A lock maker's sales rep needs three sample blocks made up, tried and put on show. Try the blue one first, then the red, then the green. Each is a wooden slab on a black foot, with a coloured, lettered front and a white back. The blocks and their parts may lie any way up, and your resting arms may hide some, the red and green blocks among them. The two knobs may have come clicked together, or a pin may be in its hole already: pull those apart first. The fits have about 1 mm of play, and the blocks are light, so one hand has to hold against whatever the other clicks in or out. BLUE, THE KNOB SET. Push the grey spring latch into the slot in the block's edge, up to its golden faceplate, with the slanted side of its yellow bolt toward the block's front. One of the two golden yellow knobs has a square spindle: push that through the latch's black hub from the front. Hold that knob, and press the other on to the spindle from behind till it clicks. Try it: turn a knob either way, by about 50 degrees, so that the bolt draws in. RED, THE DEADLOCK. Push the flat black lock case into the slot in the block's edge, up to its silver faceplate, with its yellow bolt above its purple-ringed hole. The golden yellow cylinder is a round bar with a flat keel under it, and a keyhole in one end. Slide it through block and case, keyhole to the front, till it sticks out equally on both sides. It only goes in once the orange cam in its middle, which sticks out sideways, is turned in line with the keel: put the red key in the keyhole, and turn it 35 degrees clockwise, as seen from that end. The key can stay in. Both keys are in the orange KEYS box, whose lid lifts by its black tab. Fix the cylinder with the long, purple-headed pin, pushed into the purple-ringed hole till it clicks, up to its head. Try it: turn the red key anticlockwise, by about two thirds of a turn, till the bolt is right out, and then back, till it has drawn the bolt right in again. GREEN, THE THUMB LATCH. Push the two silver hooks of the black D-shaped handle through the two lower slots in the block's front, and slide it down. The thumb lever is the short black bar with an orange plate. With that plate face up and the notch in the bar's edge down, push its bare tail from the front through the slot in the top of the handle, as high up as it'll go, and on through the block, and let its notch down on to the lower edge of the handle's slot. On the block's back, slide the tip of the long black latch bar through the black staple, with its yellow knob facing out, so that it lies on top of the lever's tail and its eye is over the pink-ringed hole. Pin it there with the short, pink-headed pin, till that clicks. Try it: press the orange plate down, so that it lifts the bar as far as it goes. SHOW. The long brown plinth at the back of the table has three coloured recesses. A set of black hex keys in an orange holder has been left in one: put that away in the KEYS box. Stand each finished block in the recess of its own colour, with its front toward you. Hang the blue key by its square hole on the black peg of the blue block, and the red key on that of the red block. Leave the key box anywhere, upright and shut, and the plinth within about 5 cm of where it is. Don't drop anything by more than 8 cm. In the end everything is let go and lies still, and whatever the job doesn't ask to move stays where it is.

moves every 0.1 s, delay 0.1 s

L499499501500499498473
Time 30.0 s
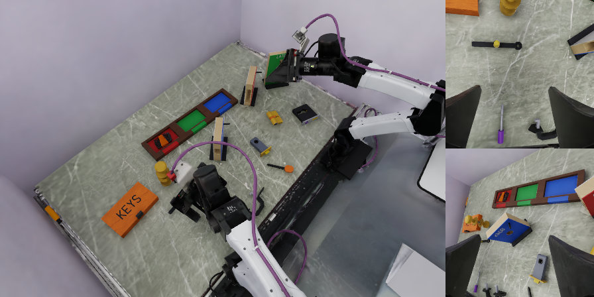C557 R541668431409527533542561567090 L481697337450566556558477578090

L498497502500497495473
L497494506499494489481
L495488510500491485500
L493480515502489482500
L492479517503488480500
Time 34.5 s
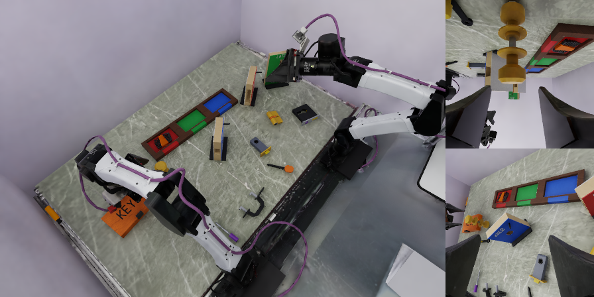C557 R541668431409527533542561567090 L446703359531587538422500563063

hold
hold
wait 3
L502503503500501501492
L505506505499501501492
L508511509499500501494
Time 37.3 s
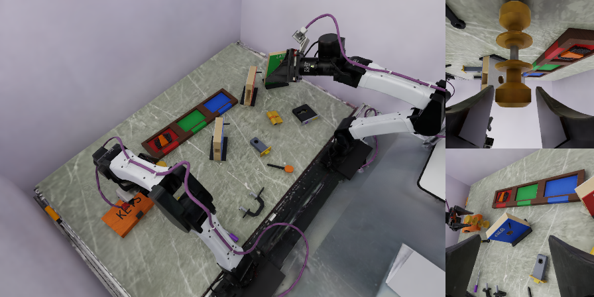C557 R541668431409527533542561567090 L452710365531587538421501561056

L499503499
L499502499
L500502499
L500502499
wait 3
L500501500500500500460
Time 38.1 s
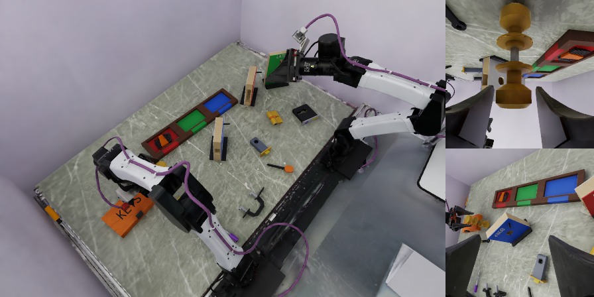C557 R541668431409527533542561567090 L452711364531587538421501561056

L500501500500500500460
L500501500500500500460
L500501500500500500461
L500501500500500500461
L500501500500500500461
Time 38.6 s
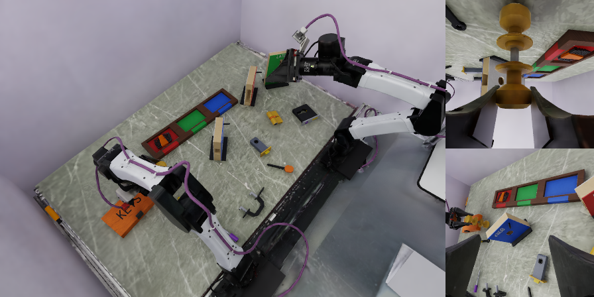C557 R541668431409527533542561567090 L452711364531587538421501561040

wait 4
L500498499
L500495499
L502485500501501501490
L504474500502503502490
L511465500505507505490
L517456501508512509490
L523453503512517514490
L528454503515520516490
L531462501515522516490
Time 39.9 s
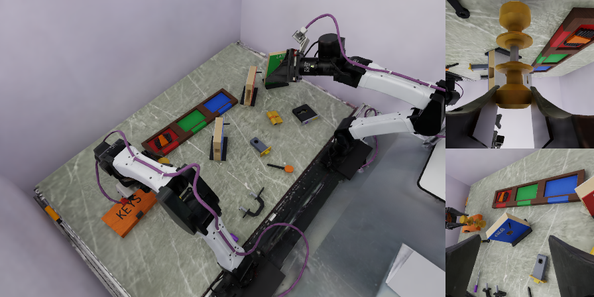C557 R541668431409527533542561567090 L456703364528587540427493568040

L531469500515522515490
L529472501516523515490
L528473502517523516490
L528472502518523517490
L529471502519524517490
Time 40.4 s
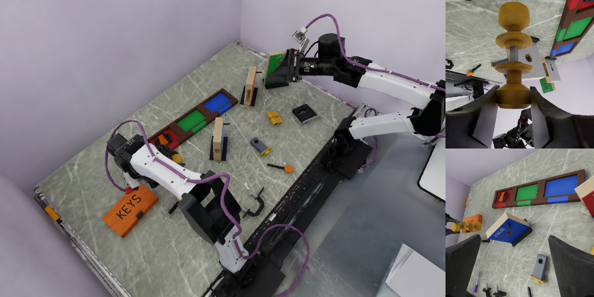C557 R541668431409527533542561567090 L467695362524587543447474581040

L529472501519524518490
L528473501520524518490
L527476500519524518490
L526476501520524518490
L525478501520524518490
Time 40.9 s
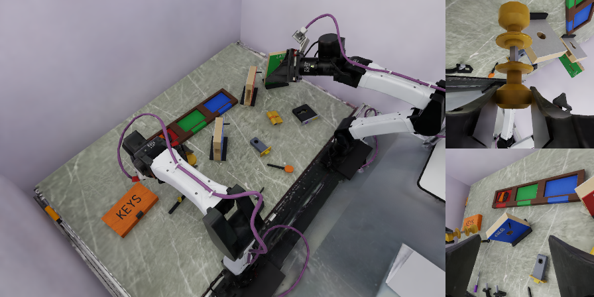C557 R541668431409527533542561567090 L478689359520584551475454585040

L526479500520524518490
L526480499520523518490
L525480499520523519490
L524481499520523519490
L523482500520524519490
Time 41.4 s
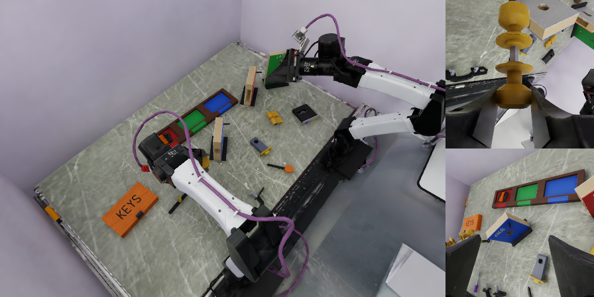C557 R541668431409527533542561567090 L488685356517579559505440580040

L522484500520524520490
L521485499520524520490
L521486499520523520490
L520485499521523520490
L519486499521523520490
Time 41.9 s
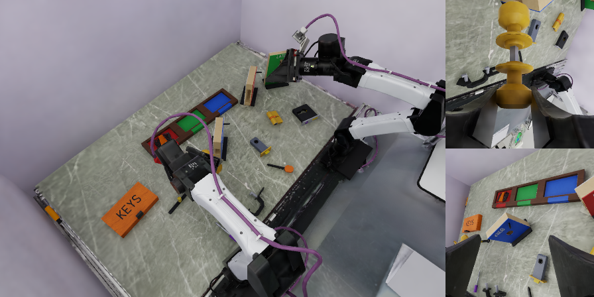C557 R541668431409527533542561567090 L497684352517573566535433565040

L519487500521523521490
L516490502520523521490
L514492504520524521490
L508496509520524521490
L504500513519525521490
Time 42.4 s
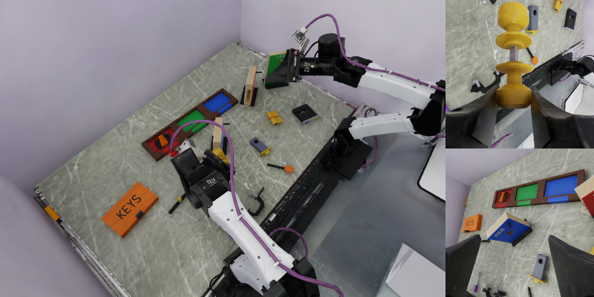C557 R541668431409527533542561567090 L504684348518566573561435544040

L502502517519525521490
L501501518520525521490
L501501519521525521490
L501501519521526522490
R498503496500497499473 L501501520521526522490
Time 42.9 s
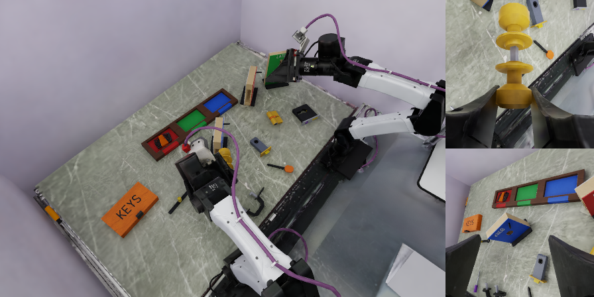C557 R541668431409527533542561567090 L505691350523561575581445520040

R495506493500495497473 L502500520522526522490
R490513486499489494481 L502501520522525521490
R485520478499483490500 L502502519522525521490
R483523470499477489500 L503501519522525521490
R482520465500474489500 L503500519522525521490
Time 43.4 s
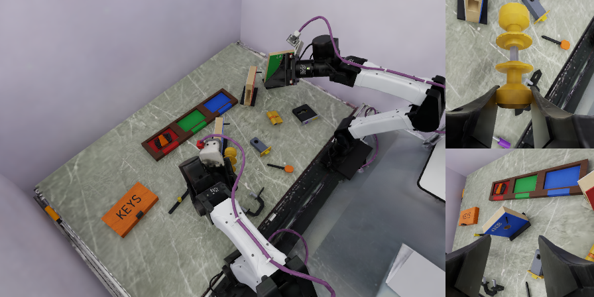C557 R538674429410534525542560568064 L506697352530556578592463492040

R484517462500472491500 L504499519522524521490
R485516461500471491500 L505499519523524521490
R488517459499470492500 L505499518523524521490
R490517459498470492500 L506498518523524521490
R493516457497470493500 L506497518524523521490
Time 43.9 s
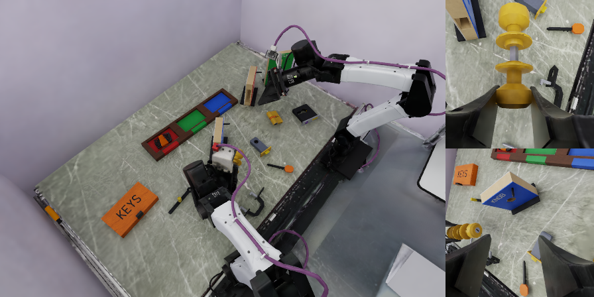C557 R532684417412548497528557577064 L508702354536551578593486466040

R494515456496470494500 L507497517524523520490
R497514456495469495500 L508496516524523520490
R498513456494469495500 L509494516525523520490
R500512455493469496500 L510494516525523520490
R502511454492469497500 L511494514525523520490
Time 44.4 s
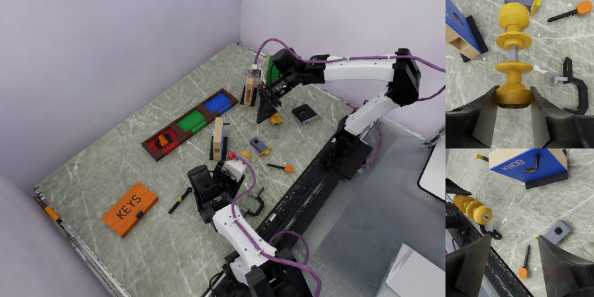C557 R530692403424556467509560579064 L510707356542546578584513447040

R505510453491469497500 L512493514525522520490
R506509454489470497500 L512492513526522519490
R507507455488471498500 L512491512525521518490
R508504458487473499500 L511490511524519516490
R509501465488478500500 L510488511521517513490
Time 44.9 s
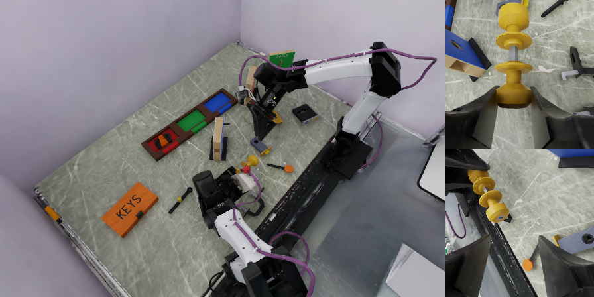C557 R530700389443556440489568573064 L513710357549541577566540437040

R508497470489481500500 L509487510517514510490
R508495474489484501500 L508486509514512507490
R507494476490485500500 L508486508512510505490
R507495479490487500500 L508488507510509503490
R507494481491488500500 L508489506509508502490
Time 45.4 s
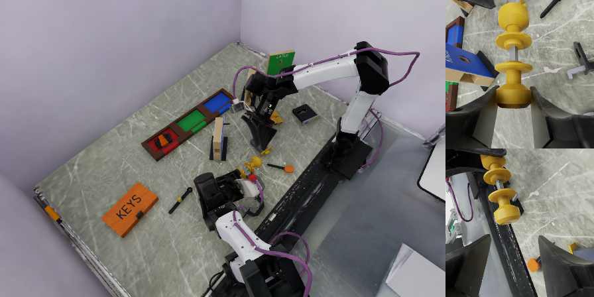C557 R531703381456551426478574564064 L514710358552538577555554436040

R506493484492491500500 L507489506508507501490
R506493484492491500500 L507489506508507501490
R506493483492491500500 L507489506507506500490
R506494483492491499500 L506490505506506500490
R506493486492492499500 L503492504504504500490
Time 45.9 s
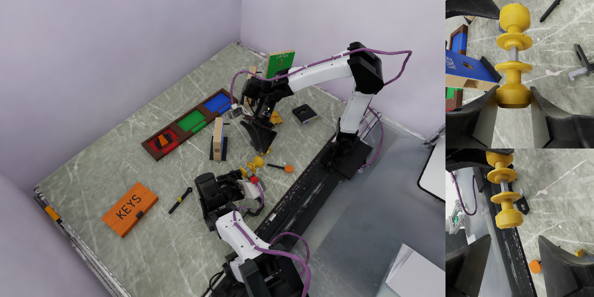C557 R532704377462548421474576559064 L516709359555535576552558437040

R505492489493494500500 L501494503503502500490
R504491491494495500500 L499495502
R504491492494496500500 L498496502
R504491492495496500500 L498497502
R504491492495497500500 L498498502
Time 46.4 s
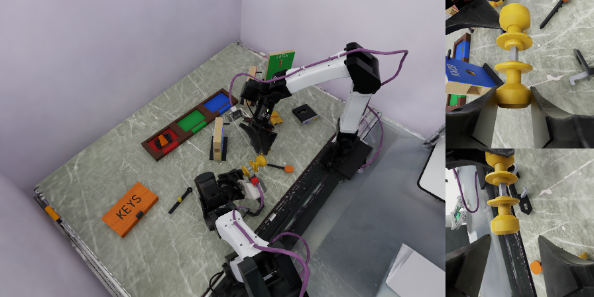C557 R532704376465547419472577557064 L517708359558532575550559437040

R504493493495497500500 L498498501
R503495495496498499500 L498498501
R502497497 L498498501
L498498501
L498498501
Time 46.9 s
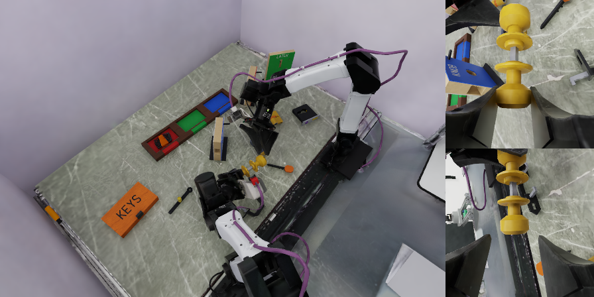C557 R533702374467543416471580552064 L517708359557532575549560437040

L498499501
hold
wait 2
R499503498501500500492
R499504496501500501492
R498507492501499501494
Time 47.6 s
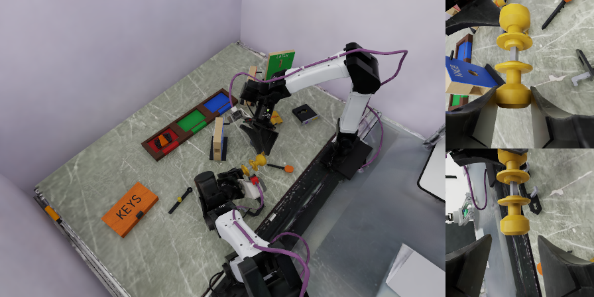C557 R533701373468542416470580552059 L517707360557532576549560437040

R498509490
R499511490501500501500
R500513491
R499512493
R498511494501501500500
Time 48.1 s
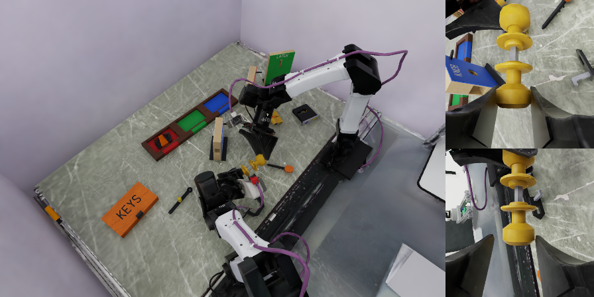C557 R533703369469541414467580551056 L517707360557532576550560437040

R498510497
R498510498
R499511498
R501511498
R501511498
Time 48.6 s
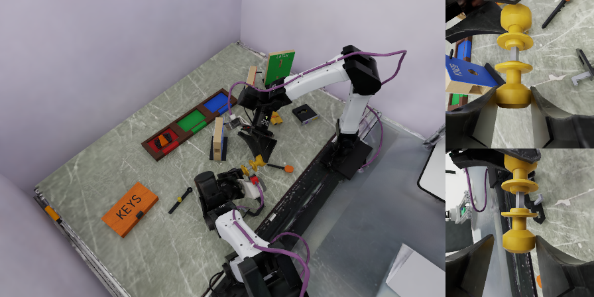C557 R532703367469541414465579550056 L517707360557532576550560437040

R501510500
R501509501
R501510501502502499500
R501510501502502499500
R501508502
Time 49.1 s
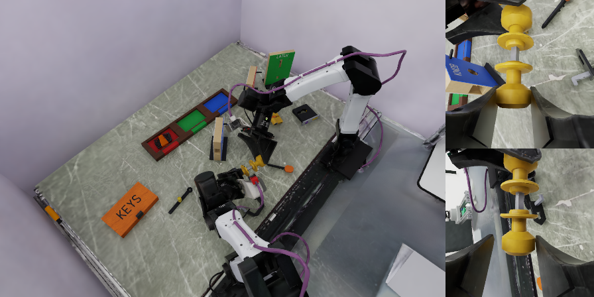C557 R532704367469540414466580550056 L517707360557532576550560437040

R499505502
R499502502
hold
hold
hold
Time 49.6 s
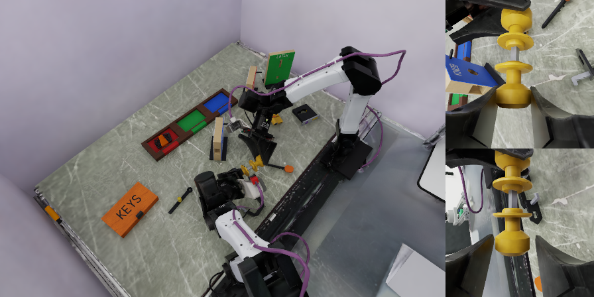C557 R532706367468542415467579552056 L517707360557532576550560437040

hold
hold
R500499500500500500460
R500499500500500500460
R500499500500500500460
R500499500500500500462
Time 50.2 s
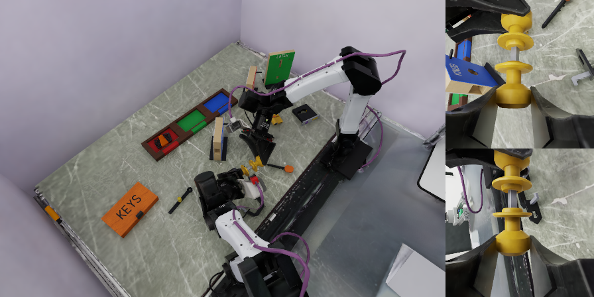C557 R532706367468542415467579552040 L517707360557532576550560437040

R500499500500500500462
R500499500500500500462
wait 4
R501500501 L499500500
R502500503500501499490 L497501500499499500490
R504501504 L495502499499498500490
R507502504500501497490 L494503499498497501490
R508502503500500497490 L494503499499497501490
R510503504500501496490 L492504499498496501490
R513504505500501495490 L490505499498495501490
R513504505500501495490 L490505499498495501490
R514505505499501495490 L490506499498495502490
R515505506499501494490 L489506499498495502490
R515505506500501494490 L489506499498494502490
R513504505500501495490 L489506499498495502490
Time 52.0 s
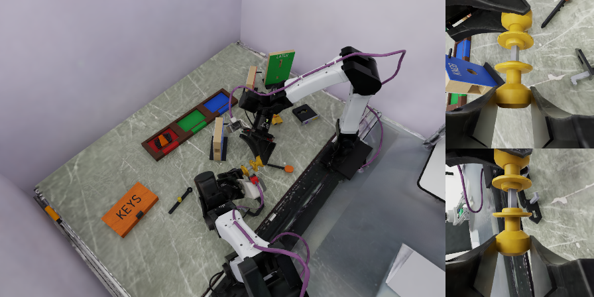C557 R533707367468542415467579551040 L516708359557533576550559437040

R512504504500501495490 L490505500498495502490
R512503504500501495490 L490505499498495502490
R511503503500501495490 L490504500499495502490
R510502503500501496490 L491503500499496502490
R508502502500501496490 L492503500499496502490
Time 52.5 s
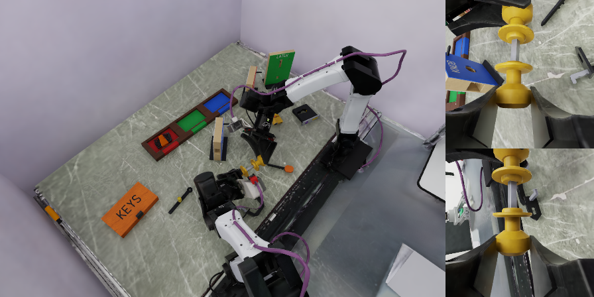C557 R534707368468542415468579552040 L516708359556533576551559437040

R507502501500500496490 L493503500499497501490
R504501498 L496502500
R499499496 L502499501
R493497497500498505490 L508498500502504499490
R490497497500499507490 L509498500501504499490
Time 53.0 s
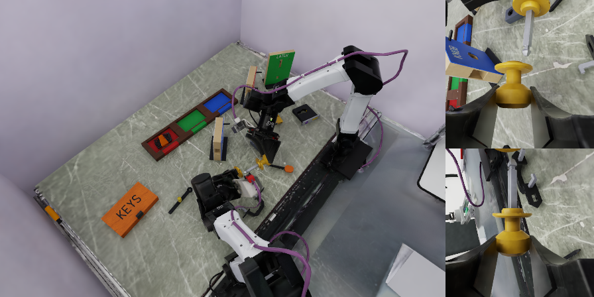C557 R538708369471545416477582552040 L511710359549536579554559440040

R490497499500499507490 L508499500501504499490
R491497499500499506490 L508499499501504498490
R493497500500500504490 L507500499501503498490
R495497500 L505500499
R496498500 L505500499
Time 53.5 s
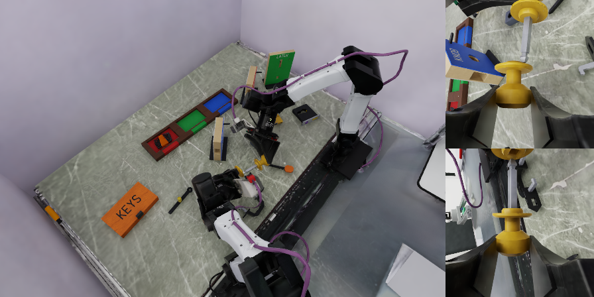C557 R537708369470544416473581552040 L512709360550536579553559439040

R496498500 L505500499
R496498503499499503490 L505500499
R497499506499498504490 L505500499
R497499510499497505490 L505500499
R498499512498496505490 L504500499
R498499513497496504490 L504500499
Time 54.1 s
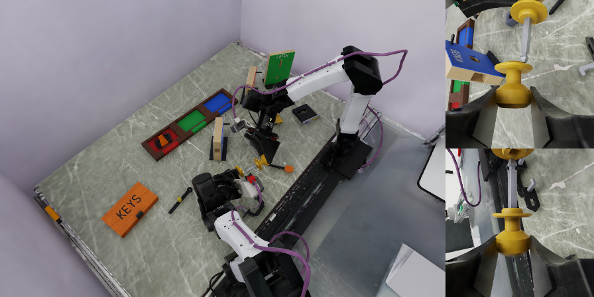C557 R537708370470544415470580552040 L512709360550535579552560440040

R499499513498496504490 L504502498
R500499510498497502490 L503503497
R502498509497497502490 L501504498
R503498509497497501490 L499504498497499500490
R503498508496497501490 L498505498497498500490
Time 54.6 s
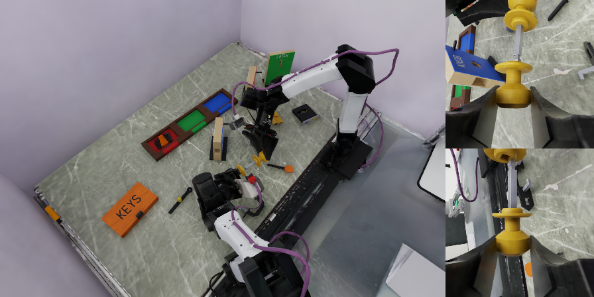C557 R536709373471542414463578551040 L514708360553533578552561439040

R504498505496498499490 L497505498497498500490
R506498502496499498490 L496504499498497501490
R507498500496500496490 L495503500498497501490
R507498500496500495490 L495502501499497502490
R507498500496500495490 L495501501499498502490
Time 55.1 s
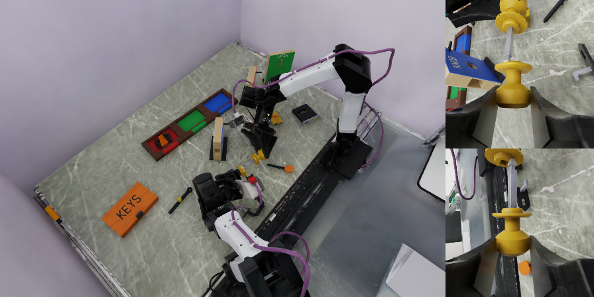C557 R535709375471541413458576550040 L514709359554533577552559438040

R506498501497500495490 L495501501499498502490
R505499501498500496490 L495501501
R503499500 L495499502
L496498502
L497497502
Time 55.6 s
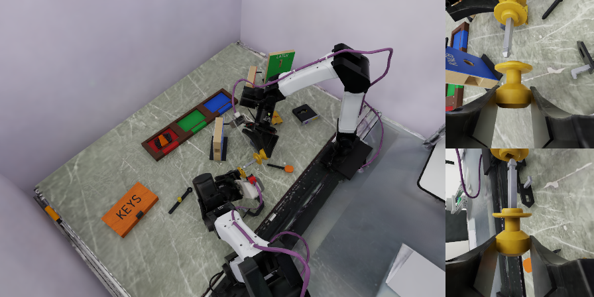C557 R537708375473540412462579548040 L514710359553535577553557437040

L498497503
L499496503
L499496503
L498495503
L498495503
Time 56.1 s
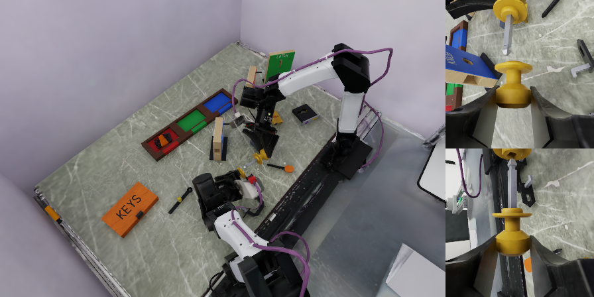C557 R537708375473540412462579547040 L514710359553536577553557437040

L499496502
hold
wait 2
R502501504
R504501507501501501490
R506504517505502505490 L498502499499499498490
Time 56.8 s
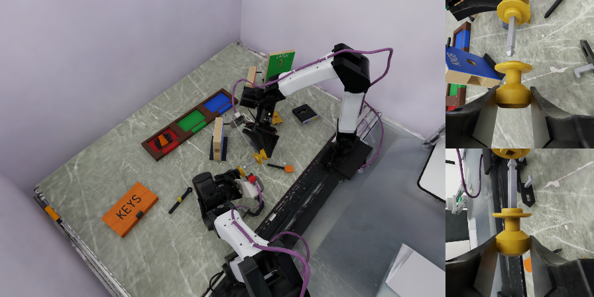C557 R537708375473540412461579548040 L513709359553536577552558438040

R507507526508504507490 L495504498497497497490
R506511534514506511490 L489510495492494493490
R505514538519507513490 L484515492488492489490
R503514542523507516490 L482519489484489485490
R499514545526507518490 L483522486482489482490
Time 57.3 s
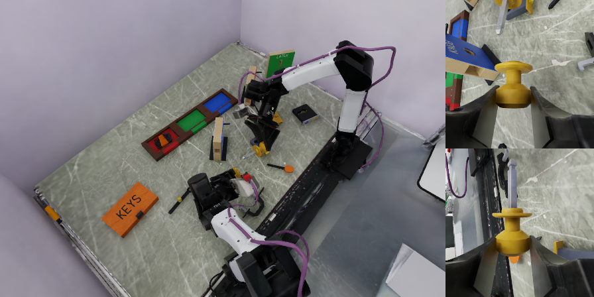C557 R537711385463544418458571557040 L509712359549538579558553438040

R498514549527508517490 L487521483482489480490
R499515550528509515490 L488520482482488478490
R499513552529510514490 L491517480483488477490
R500511554530510514490 L494515480484488475490
R502509555530510513490 L496515481486489476490
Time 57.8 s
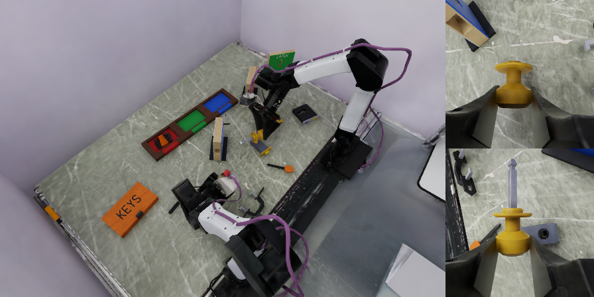C557 R536714402446555436454545577040 L499720354542546578577528442040

R503508557531511512490 L499515482487490476490
R502507542524508509490 L504510487491494481490
R503511539522508507490 L507509490495496485490
R503515536521507506490 L509508494498498488490
R505517535520508505490 L508509495498498489490
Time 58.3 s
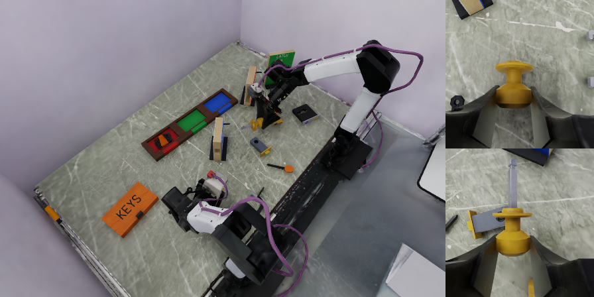C557 R536717417434561456459519589040 L495725350541549577586507449040

R505517531518507505490 L509510496499499491490
R502514525515506505490 L509508496500499492490
R501513521513505504490 L509506497501500494490
R500512518511504503490 L510506496501500493490
R500510515509504502490 L512505495500500493490
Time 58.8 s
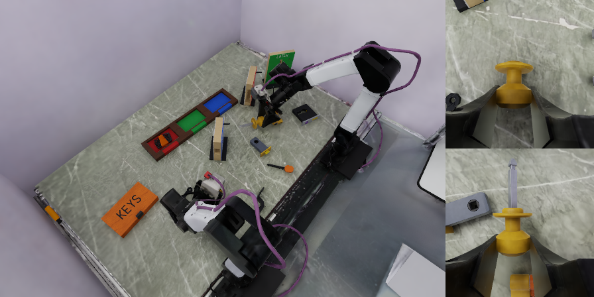C557 R538723424429562467463506593040 L494728350542549577587504450040

R502512512507503501490 L513506494500500493490
R503515510506503499490 L513507494500500493490
R505516508505503498490 L513507493500500493490
R505516507504503498490 L513507493499500493490
R505515506504503499490 L513506494500500493490
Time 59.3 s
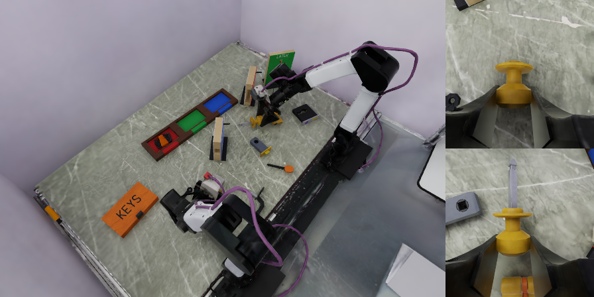C557 R537725426427562470463502593040 L494729350541549577587505450040

R504514506504503499490 L513506494500500493490
R505513506504503498490 L514506493499500493490
R504511507504503498490 L514505493499500492490
R504509506504503498490 L514504493499500492490
R505509506504503498490 L514504493499500492490
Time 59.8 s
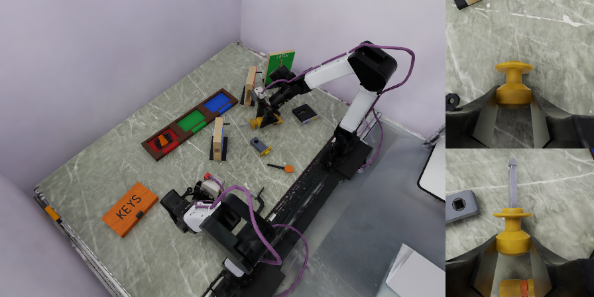C557 R537727426427562470463501593040 L494730350541548577587505450040

R505508506504503498490 L514503493499500492490
R505508506504503498490 L512503494499500493490
R504507505503503499490 L508501496500500495490
R503505504502502499490 L505501497
R501502503 L502501498
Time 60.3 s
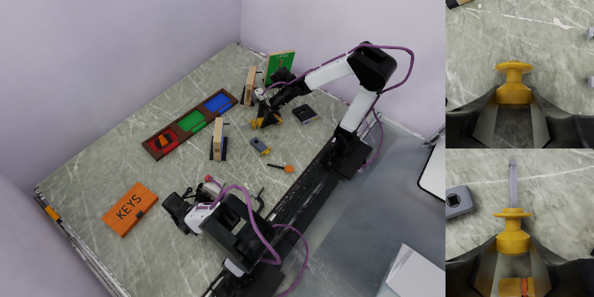C557 R538729426428564473465500593040 L497730349544546577587500450040

R500500502
hold
hold
R500499499499500500517 L500501500499500501516
R500499499500500500517 L500501500499500501516
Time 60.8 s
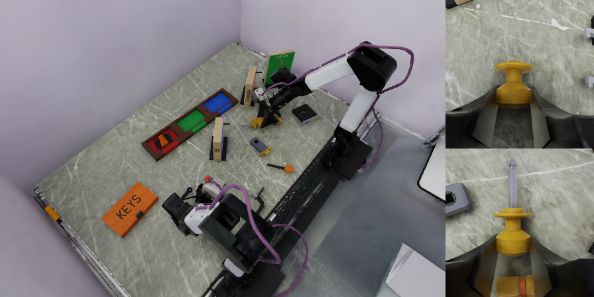C557 R538729427428564474465499594040 L497730348545545577587499450040

R500499499499500500516 L500501500499500501516
hold
hold
hold
hold
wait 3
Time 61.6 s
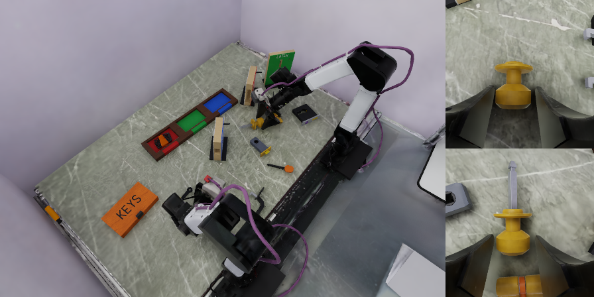C557 R538729427428564474466499594056 L497730348545545577587498451055

hold
hold
hold
hold
R502496500
R505494501
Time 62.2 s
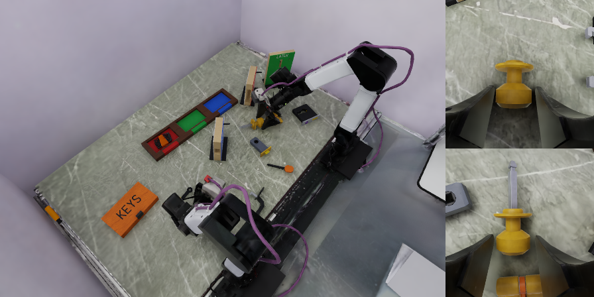C557 R538729427428564474466499594056 L497731348544546577587498451055

R508481503500501499500
R510468504500501498500
R498456501500502497500
R487452496499503496500
R485463491497504494500
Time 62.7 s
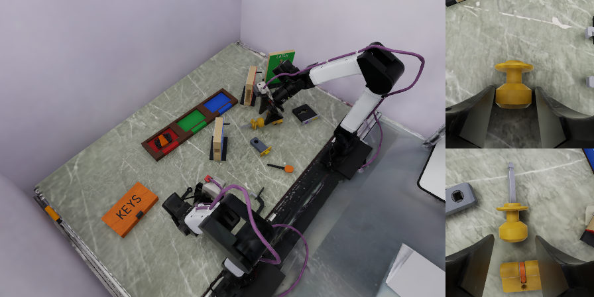C557 R539721429428565475468501595056 L497731348544546577587499451055

R483471484496507491523
R482473483496510490523
R477470483496512491517
R483476491498511493500
R484478491498512494500
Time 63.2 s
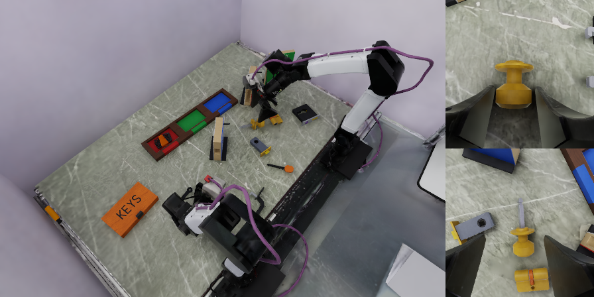C557 R530708423431568475472507596078 L497731348544546577587499451055

R484479488497513493500
R479473482497513494500
R482478487498510496500
R484481488498511496500
R486482486497513495500
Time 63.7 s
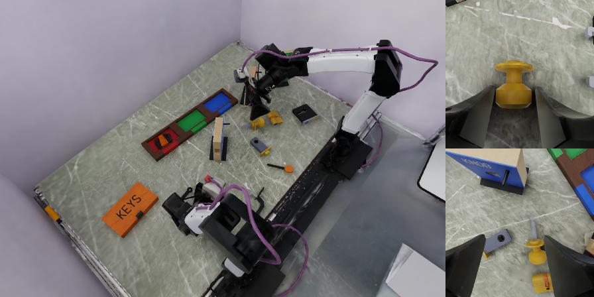C557 R523697416431569478482512598078 L497731348544546577587499451055

R481476480497513495500
R483479484498510497500
R485479486498512498500
R487480485497513498500
R485475479497514498500
